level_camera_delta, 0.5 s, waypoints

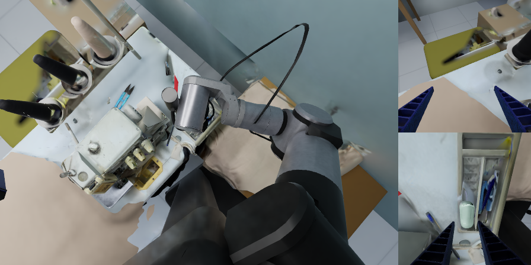R -15 690 70, 0 100 1, 78 0 -63, 42. L -585 497 -108, -32 60 73, 93 3 38, 103. Camera 727, 2 100 4, 100 -2 0

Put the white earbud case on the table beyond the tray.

R500511498500504501499
